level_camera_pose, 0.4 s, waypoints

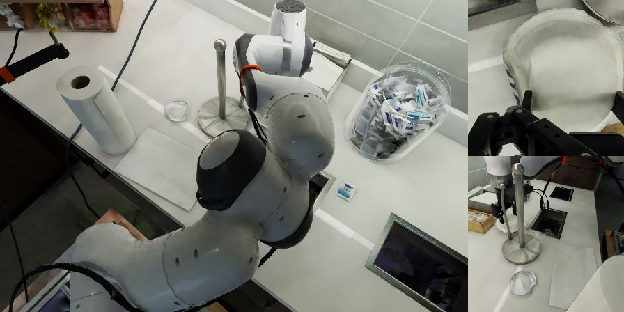R 140 798 612, 0 100 -1, -61 0 79, 83. Camera 853, 1 89 46, 100 -1 0
R535699403500600499439500579083

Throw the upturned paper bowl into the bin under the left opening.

R538697396500600499422500563082
